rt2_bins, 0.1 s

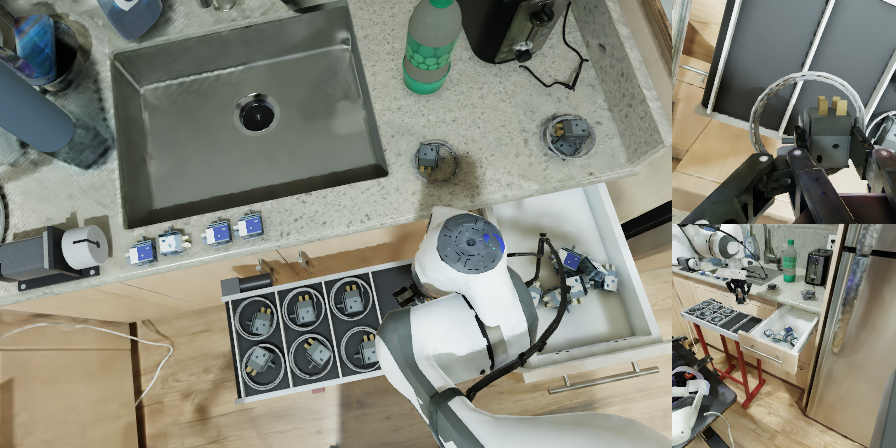R 549 67 5, 0 1 -100, -48 88 1, 36. Camera 444 181 850, 26 5 -97, -4 -100 -6

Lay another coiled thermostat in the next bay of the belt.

0 118 135 116 128 128 113 254
